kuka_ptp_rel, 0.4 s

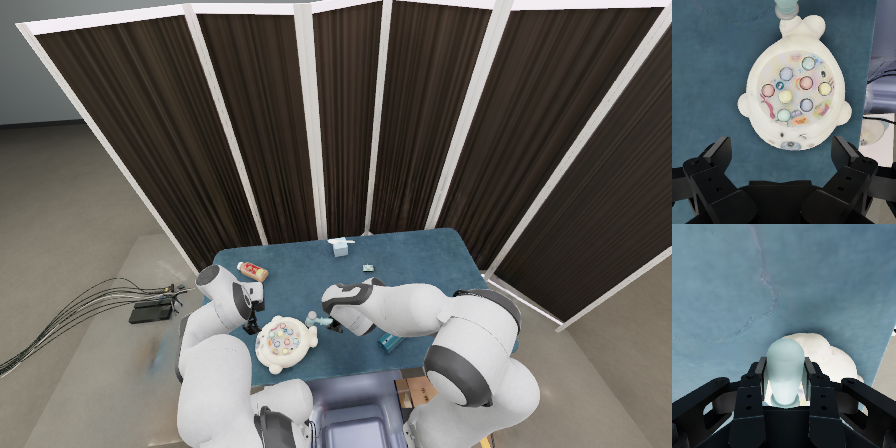R joints 34 -1 11 -151 76 160 24, 334 83 123, 5 51 -86, -100 9 0, 28. L joints 20 -38 3 -163 -11 124 64, 309 342 232, 8 -17 -98, -98 -18 -5, 85. Camera -122 47 1149, 70 0 -72, -2 -100 -2

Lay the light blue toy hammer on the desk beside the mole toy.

R: PTP_REL {A1 -4.10, A2 -1.27, A3 -4.55, A4 -5.61, A5 3.62, A6 -3.14, A7 -12.51}
R: GRIP(10.2)
L: PTP_REL {A1 1.18, A2 -0.89, A3 1.24, A4 0.50, A5 1.16, A6 -1.64, A7 1.21}
L: GRIP(84.9)
